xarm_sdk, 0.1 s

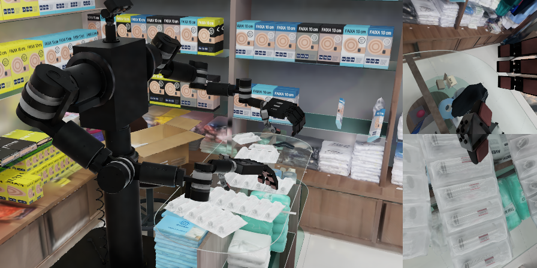R 575 -41 40, -48 70 -53, 84 21 -49, 117, tips -37 84 168, 73 208 224, 73 235 199, 64 257 170. L 652 616 81, 23 -72 -66, -94 -34 4, 65, tips -23 -98 158, -17 -162 173, -24 -186 151, -25 -204 122. Camera 995 -1610 873, -32 88 -34, 94 35 0
right.set_servo_cartesian([574.6, -41.2, 40.0, -137.0, -43.8, 71.1])
right.set_gripper_position(850)
right.move_thumb(-36.8, 84.2, 168.0)
right.move_index(72.7, 207.8, 224.3)
right.move_middle(72.9, 235.2, 199.0)
right.move_ring(63.6, 257.1, 169.7)
left.set_servo_cartesian([651.9, 616.0, 80.6, 176.6, -48.8, -67.5])
left.set_gripper_position(454)
left.move_thumb(-23.5, -97.5, 158.4)
left.move_index(-16.8, -161.6, 172.8)
left.move_middle(-24.4, -186.3, 150.6)
left.move_ring(-24.6, -203.6, 121.6)

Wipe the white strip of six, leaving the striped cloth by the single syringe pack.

right.set_servo_cartesian([569.8, -45.3, 38.1, -136.6, -43.6, 69.6])
right.move_thumb(-36.8, 84.2, 167.8)
right.move_middle(72.2, 235.2, 199.0)
right.move_ring(63.6, 257.0, 169.7)
left.set_servo_cartesian([651.9, 616.1, 80.5, 176.7, -48.9, -67.5])
left.set_gripper_position(452)
left.move_thumb(-23.5, -97.6, 158.2)
left.move_index(-16.3, -161.8, 172.9)
left.move_middle(-24.0, -186.8, 151.0)
left.move_ring(-24.5, -203.7, 121.6)
